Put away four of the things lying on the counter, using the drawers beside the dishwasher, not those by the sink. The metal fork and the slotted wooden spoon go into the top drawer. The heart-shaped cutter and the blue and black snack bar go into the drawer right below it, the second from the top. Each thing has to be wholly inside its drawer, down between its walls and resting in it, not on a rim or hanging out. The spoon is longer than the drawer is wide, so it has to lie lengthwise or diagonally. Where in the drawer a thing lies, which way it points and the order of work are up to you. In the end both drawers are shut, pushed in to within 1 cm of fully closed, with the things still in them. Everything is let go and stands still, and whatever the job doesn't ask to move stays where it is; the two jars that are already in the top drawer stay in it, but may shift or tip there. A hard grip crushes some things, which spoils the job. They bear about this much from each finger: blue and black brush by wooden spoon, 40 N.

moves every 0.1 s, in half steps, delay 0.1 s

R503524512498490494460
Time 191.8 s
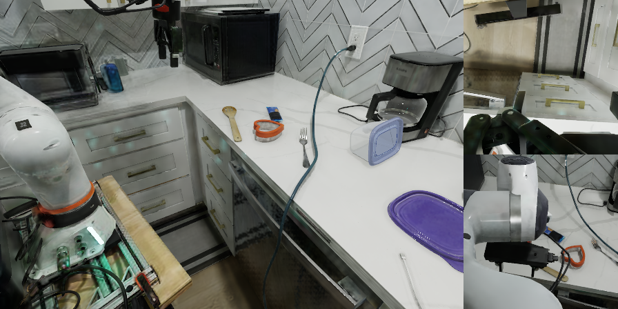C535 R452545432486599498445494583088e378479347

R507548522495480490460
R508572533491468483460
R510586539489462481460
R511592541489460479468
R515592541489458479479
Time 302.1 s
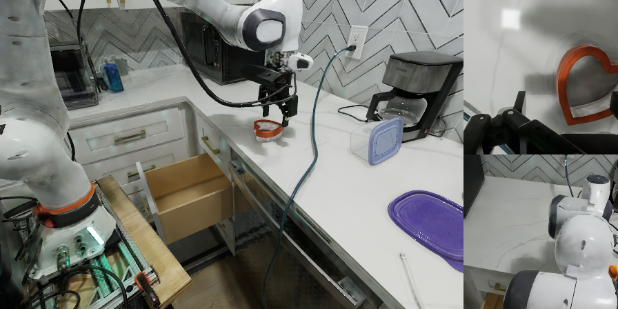C535 R534590421500600499445500584088e430487373

R496498496
R496498496
R496498498
R496498498
R496498500
R494516500500498500460
R492536497502498500460
R494548498502498500460
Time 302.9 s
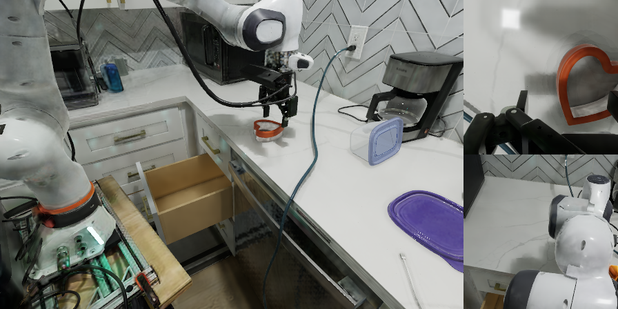C535 R534590421500600499445500584078e430487373

R500556500502500498465
R506552502500500498475
R508548504500500496485
R512536505500500496495
R512526505
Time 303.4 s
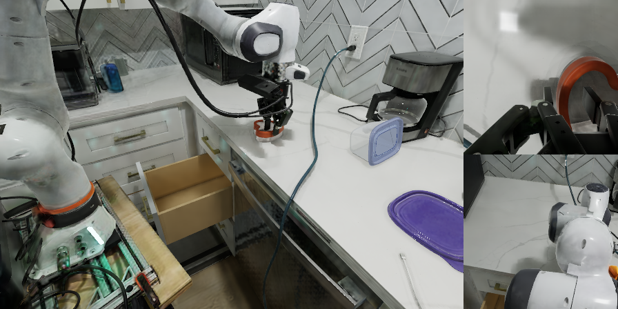C535 R532597420498600499445500583038e430487374

R512518505500500496462
R514514505500500496462
R514514503500500496466
R514514503500500496477
R510514503500500498487
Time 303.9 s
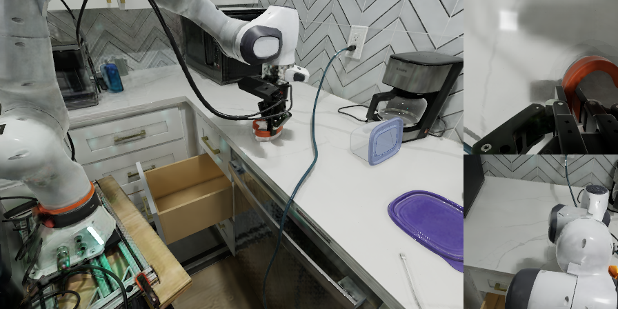C535 R532598421499600500445500583012e431487374

R508514503500500498488
R506512500500500500488
R504512500500500500488
R502512500
R502512500
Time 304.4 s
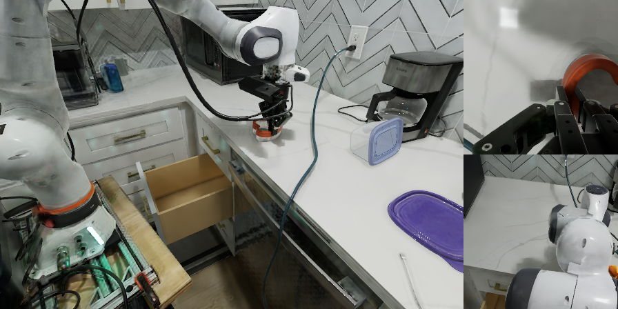C535 R533598421500600500445500583012e431487374

R502512500
R500512498
R500478498
R500444498
R500408498
R500374498
R496388496
R492414496
R488448495
R488468495
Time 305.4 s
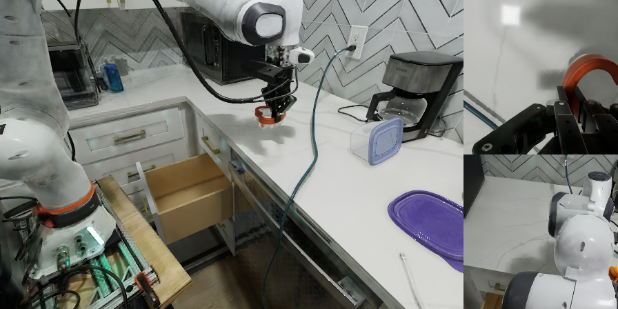C535 R535586421501600501445500583012e428486373

R488472495
R488472495
R492472497
R494476498
R496486498
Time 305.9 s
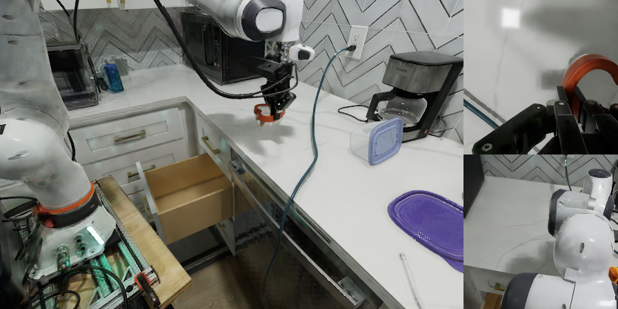C535 R534584421500600500445500583012e427485373

R496496500
R498502500
R500504500
R500504500
R500504500
R500504500
R500504500
R500504500
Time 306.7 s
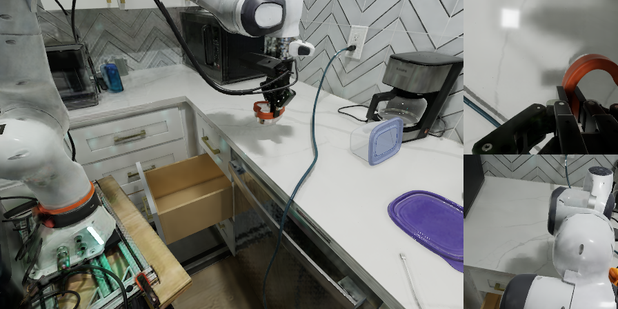C535 R533582421500600500445500583012e426485372

R500504500
R500504500
R475504512
R452502523498502500490
R428500535
R409494542
R401488544498506496490
R399486542498508494490
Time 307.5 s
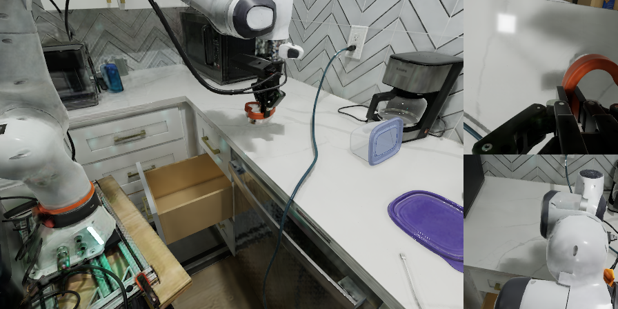C535 R525584426497600499443499582011e423484372

R401488540499508492490
R403490538501508492490
R406492536501508492490
R406492536500508494490
R406492536498508494490
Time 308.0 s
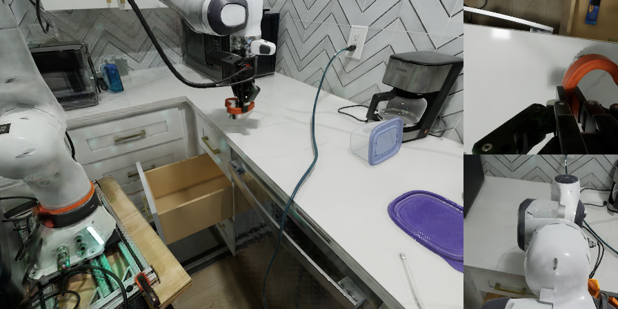C535 R507583434498600498444500583011e413480371

R405492538498508494490
R405492540501508492490
R407492538501508492490
R407492538501510492490
R408492536500510494490
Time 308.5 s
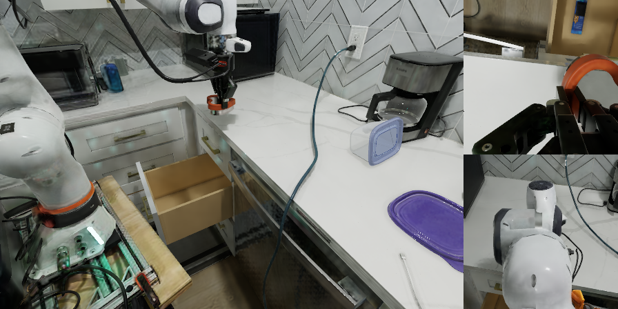C535 R490582442498600497444501583011e404478369

R409492538500508494490
R410494536500508494490
R410496536500508494490
R410496536500508494490
R412504536500508494490
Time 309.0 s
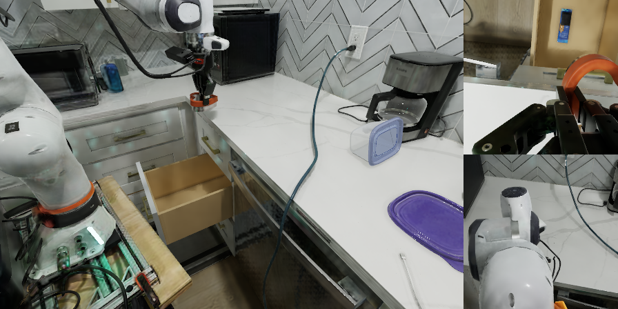C535 R473582450498600496445502584011e397477368

R412512536501510492490
R414518535501510492490
R420532533501510492490
R426542531500508494490
R430550530500508494490
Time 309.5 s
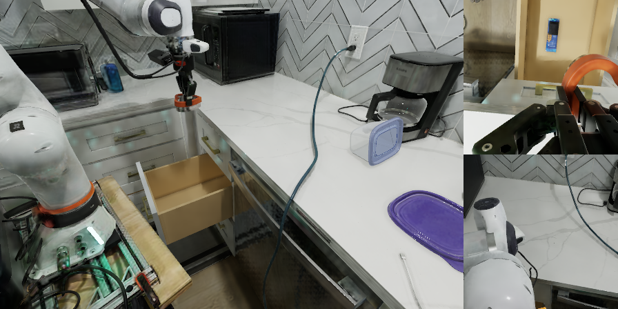C535 R457586457499600495447504585011e393477367

R442564528500508494490
R450576527502510496490
R458584525500508496490
R471592520500508496490
R479598517500508496490
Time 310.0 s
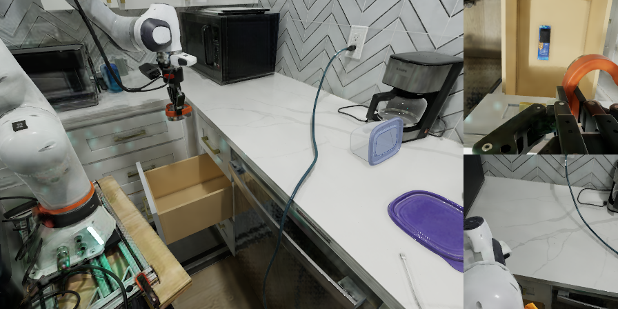C535 R446598461499600495449504586011e395478370

R487600515498506494490
R491602513498506494490
R493602514498506494490
R493602514500504496490
R493602514500504496490
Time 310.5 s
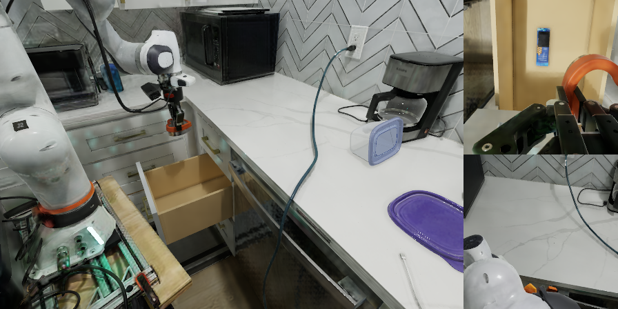C535 R444616461500600493451506587011e403480378

R493602514500504496490
R493602514500506496490
R495604514500506496490
R495604514
R495604516
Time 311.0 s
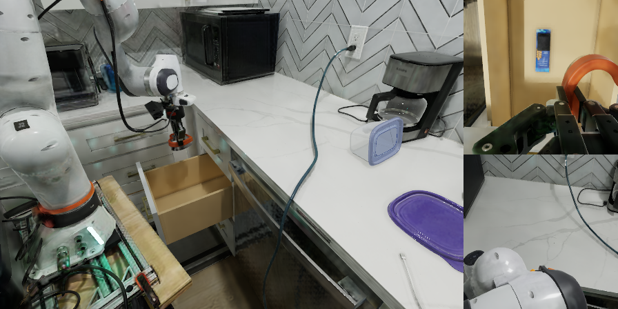C535 R443634461500600492452507587011e415486388

R497604518
R497604522
R498604524
R498606524
R498608524
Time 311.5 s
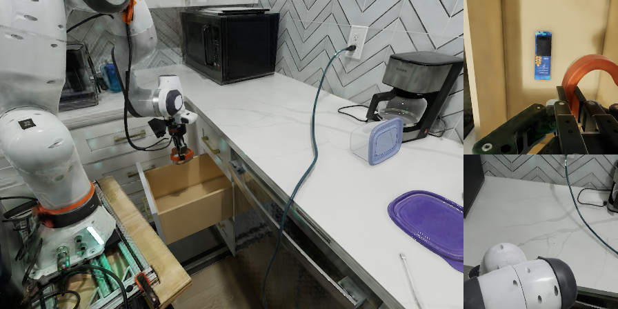C535 R442653461500600492452507588011e424494399

R500608524
R501608522
R501608522
R501608522
R499610522
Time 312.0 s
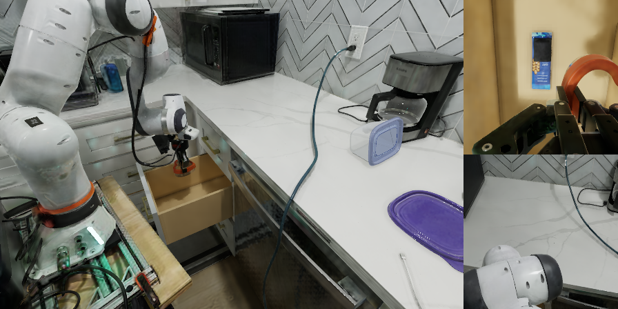C535 R442671461500600492453507588011e429507410

R499610522
R499610522
R499612522
R501612522
R501612522
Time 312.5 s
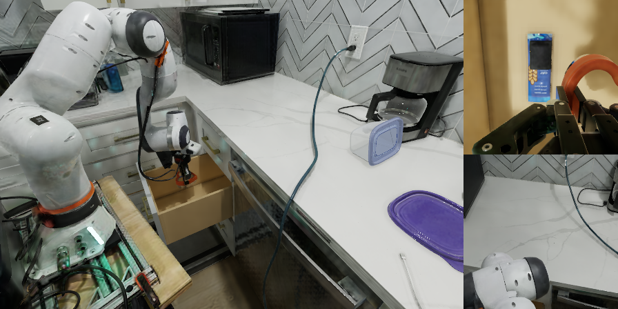C535 R442689461500600491453508588011e432522420

R501608522
R499598522
R499586522
R499572522
R499558522
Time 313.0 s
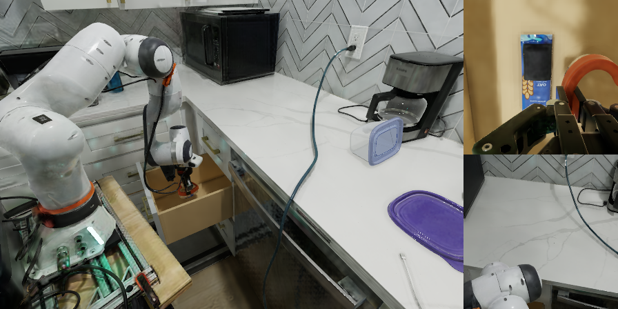C535 R442706461500600491453508588011e432537427

R499540520
R499534518
R499530518
R499528516
R497528516
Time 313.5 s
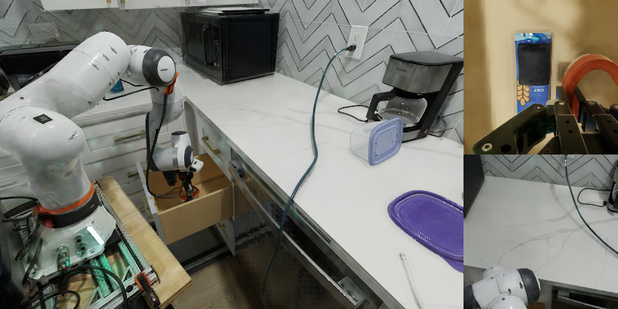C535 R442712461500600491453508588011e433543428

R497526514
R495526514
R495526514
R495520516
R495516516
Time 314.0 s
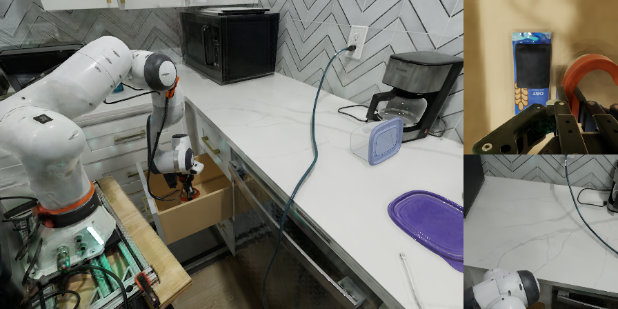C535 R442715462500600491453508588011e433546429

R497510514
R497508514
R495508514
R495508514
R495506510
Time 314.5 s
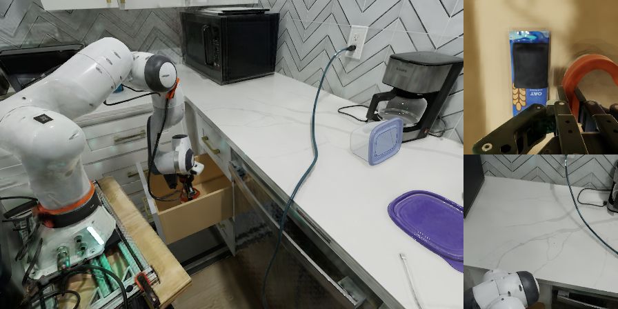C535 R442716462501600492453507588011e432548429

R498506506
hold
hold
hold
hold
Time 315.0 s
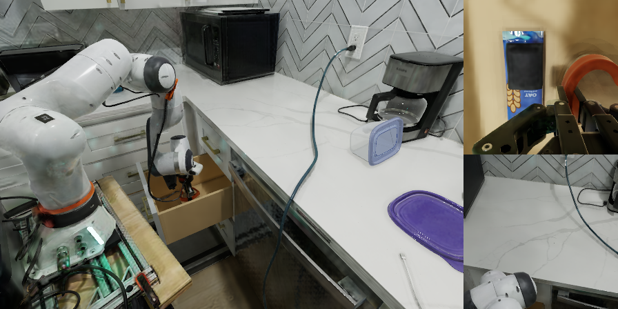C535 R442717463502600493453507588011e431549430

hold
hold
hold
R498498500500500500516
R498498500500500500516
R498498500500500500515
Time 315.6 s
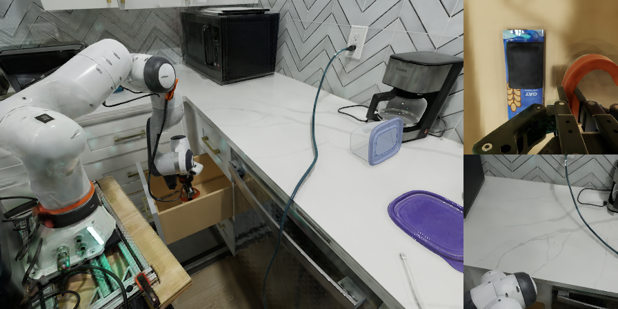C535 R442717463502600493453507588016e431549430

R498498498500500500506
hold
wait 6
R498464498
R498430498
R496382496
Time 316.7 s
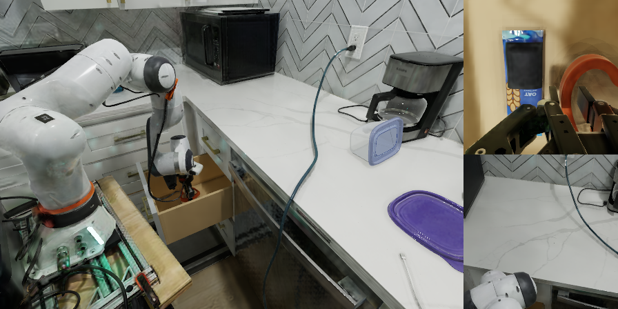C535 R442717464502600493453507588027e431547430

R493344492
R475324476492494503473
R476362470490494503473
R464360460484486507477
R455360449479480509488
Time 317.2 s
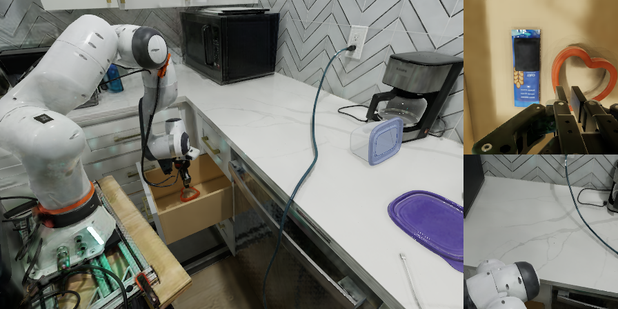C535 R440695465502600493452507588007e429528424

R444350442477474511500
R440344440477472511500
R436344438477472511500
R420362433480472507500
R406380428482470505500
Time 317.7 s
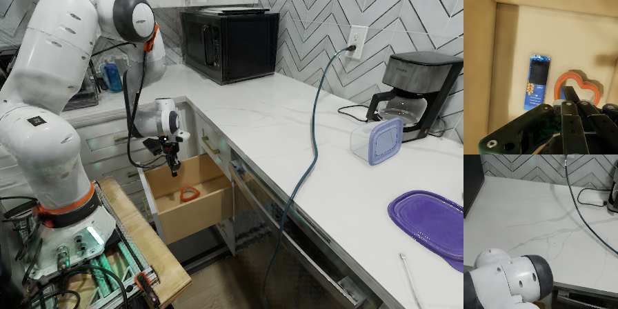C535 R429672458499598482441515579000e427508413

R400414430486472501500
R404442434490474497500
R412460440492478496500
R413472446495480492500
R415478454497482492500
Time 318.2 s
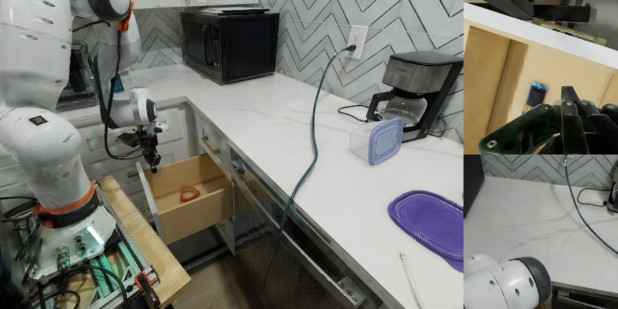C535 R410661449503597475429519568000e416497406

R416482459499482490500
R420494463501482490500e440484500
R424506467501480490500
R449534477501486492500
R473560488500492496500
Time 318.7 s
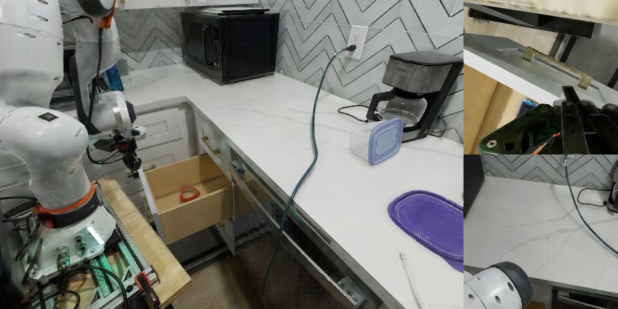C535 R393661441511596475423524559000e407496408

R490580495
R508580506
R519570517
R526550530
R530534534
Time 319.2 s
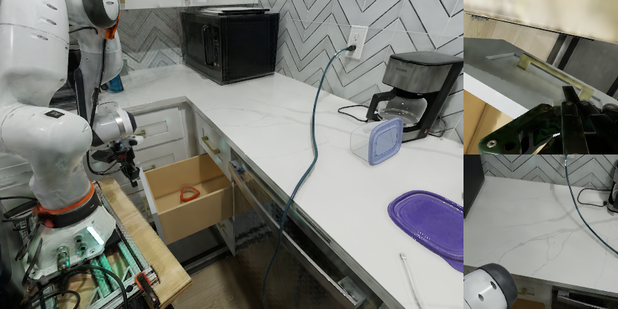C535 R392671439513596475422525557000e405502416

R532522536
R532516534
R538512532500496500500
R546510535500496498500
R571510547503494492500
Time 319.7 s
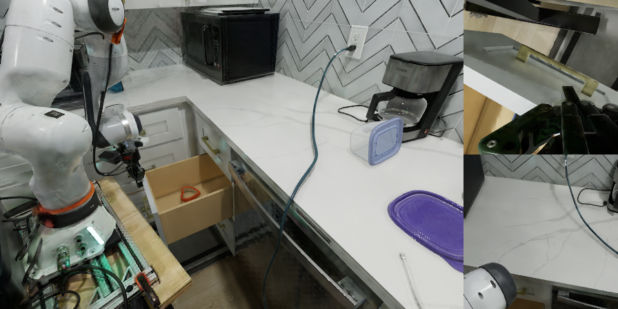C535 R396674442513596476423526559000e406505418

R593510558505492484500
R606510567507492480500
R614512569508494474500
R614512571508496472500
R610512569508496472500
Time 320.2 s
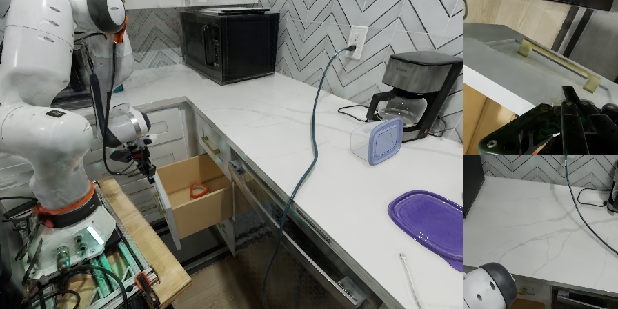C535 R409675449521596480424529558000e406506419

R608512567508496472500
R608512567508496470500
R608512567506496470500
R608512567506496470500
R610512569506496470500
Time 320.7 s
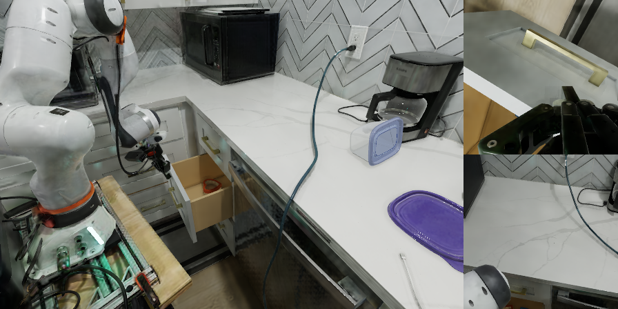C535 R426675457535593486428536559000e404509422

R610512569508496470500
R612512569508496470500
R612512571508496468500
R612510571508496468500e482556537
R612512571508496468500
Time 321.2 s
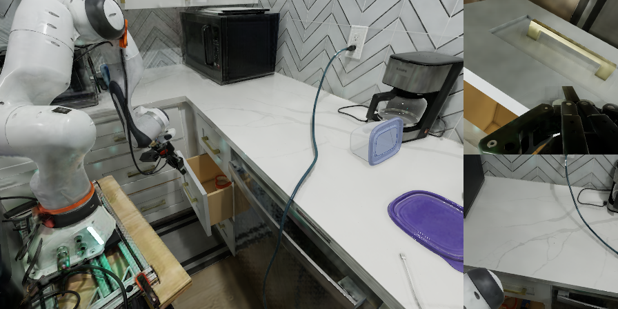C535 R442676466549587492433543560000e402514426

R612512569508496468500
R604510567508496470500
R585510555506496476500
R575510551503498480500
R563510546501498484500
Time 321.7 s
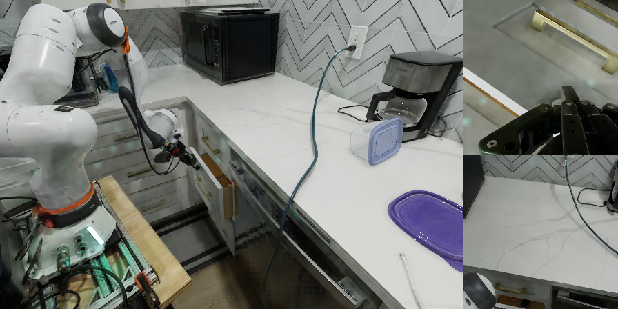C535 R457676474561579497439549562000e400521430

R552508539501498488500
R548508535501498490500
R546506533501498492500
R544506531500498494500
R538504528
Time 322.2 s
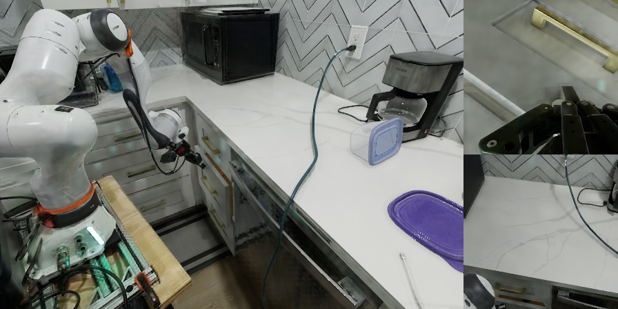C535 R463677478564577498441551562000e400524432

R538504528
R538504526
R540504529
R540504529
R536504526
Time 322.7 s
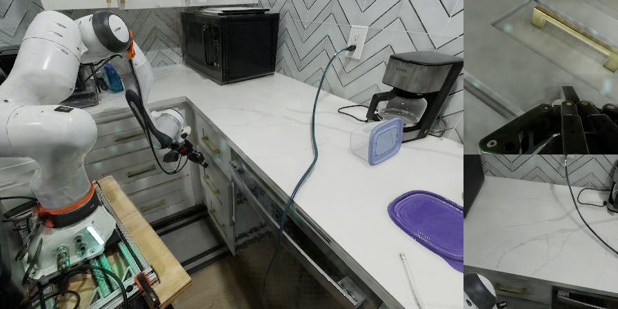C535 R466677479565576498442551564000e401526432

R531504524496496498500
R527504522496494498500
R523504519496494498500
R521504517494494498500
R521504517496494498500
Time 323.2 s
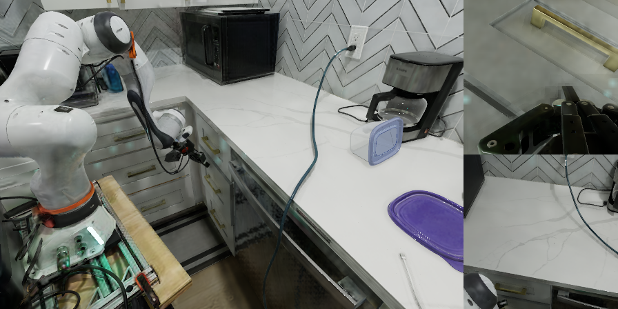C535 R468677480565576498442551564000e402526433

R521504517
R519504515
R515504511
R509502509
R504502504
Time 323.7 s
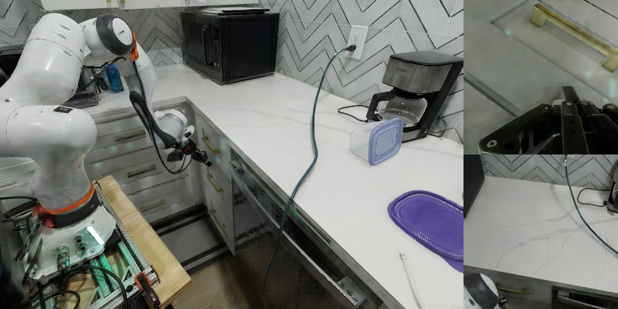C535 R470677482566576499441552562000e403528433

R504500502
R504500502
R504500502
R504498502
R504498502
R504498502
R504498502
R504498502
R504498502
R483484491
R463468482
R444446472500502500540
R424426459500502500540
R407392442498504502540
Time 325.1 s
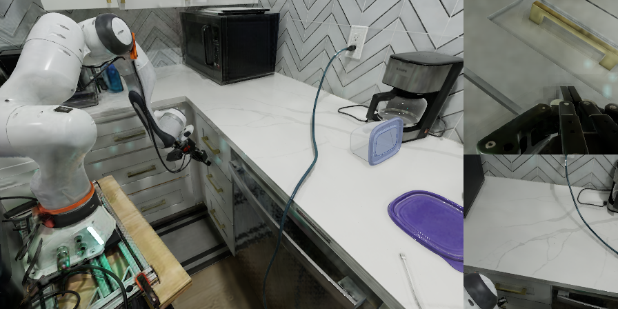C535 R468676483566575499441553561009e402526432

R398366427498504502540
R416388431498506504540
R417388425498506504540
R419390419498506506540
R433418426496506506536
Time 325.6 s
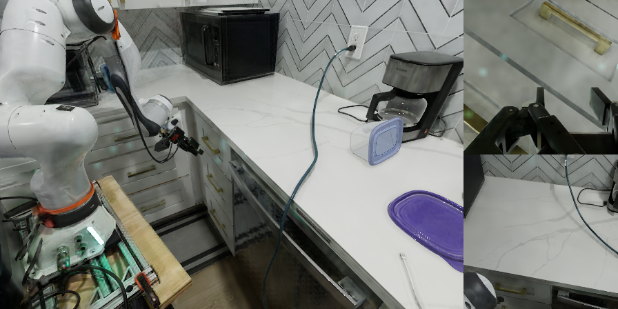C535 R458658481568574501441553561057e397511424

R444444432496506506526
R458470441496504506516
R465488446496504506507
R467494452496504506500
R469494456496504504500
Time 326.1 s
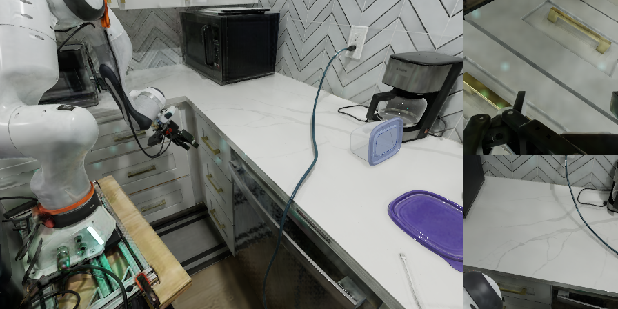C535 R454650477567574500441553561088e396503417

R472492462496504504500
R478494469
R487496479
R497500488
R502502496
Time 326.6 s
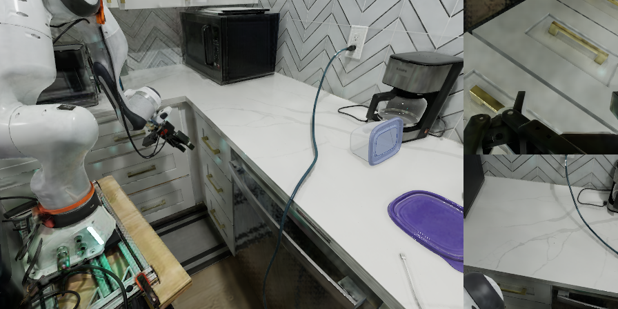C535 R450649472566576498441553562088e395500415

R504504502
R504504504
R504504504
R504504504
R504504504
R504504504
R504504504
R504504504
R504504504
R504504504
R504504504
R504504504
R502504502
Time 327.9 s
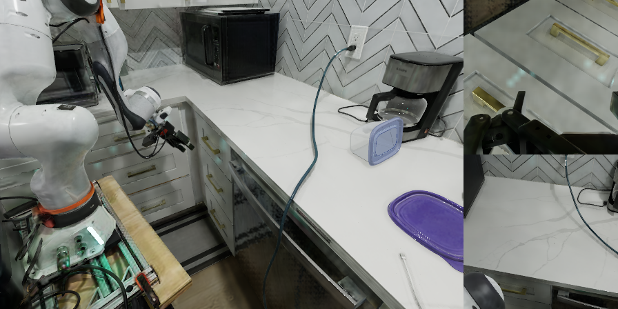C535 R450649472566575497442553562088e395500415

hold
hold
hold
hold
hold
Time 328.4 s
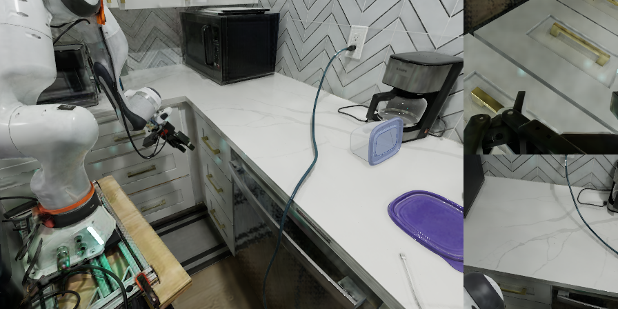C535 R451650472566575497442553561088e395500415

hold
hold
hold
hold
hold
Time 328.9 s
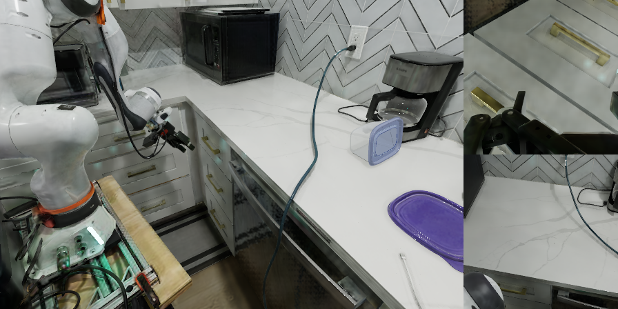C535 R451650472566575497442553561088e395500415

done
